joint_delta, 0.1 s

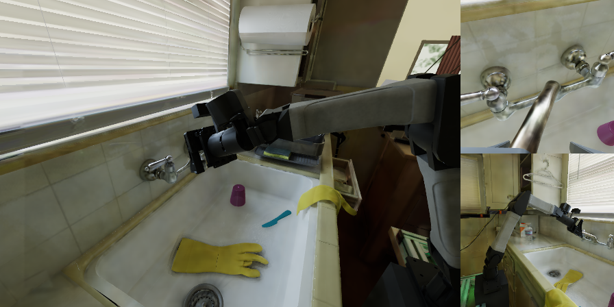R joints 6 118 100 -14 25 14, 573 1 340, 81 -33 -49, -37 -93 1, 74. Camera 324 385 600, 37 -82 -43, -90 -43 5

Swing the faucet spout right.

R435441410576366407499
